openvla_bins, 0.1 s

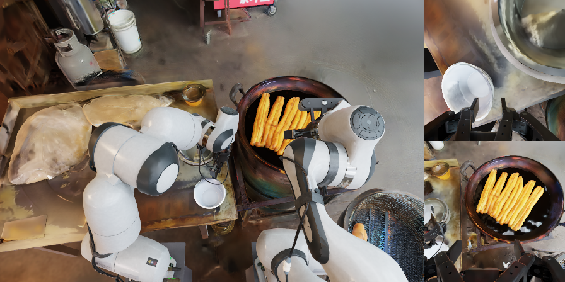R 305 -17 835, 0 5 100, 100 -1 0, 90. L 21 151 1140, -13 75 65, 43 -55 71, 42. Camera 1162, -2 -52 -86

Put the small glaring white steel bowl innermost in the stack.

128 128 128 128 128 128 255 128 134 133 128 128 128 120
